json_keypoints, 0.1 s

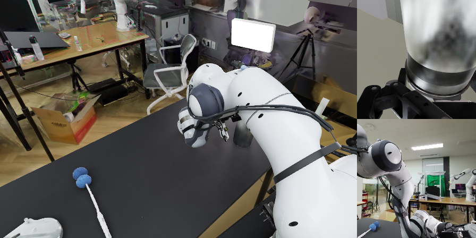R 476 -386 243, -49 -78 40, 85 -53 0, 85. Camera -10 342 803, 64 -44 -63, -56 -83 0
{"arm": {"points": [534.7, -293.1, 194.3, 431.9, -358.2, 242.8, 521.0, -414.0, 242.7]}}

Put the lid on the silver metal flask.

{"arm": {"points": [538.1, -286.4, 193.9, 452.4, -362.2, 242.5, 507.3, -396.7, 242.1]}}
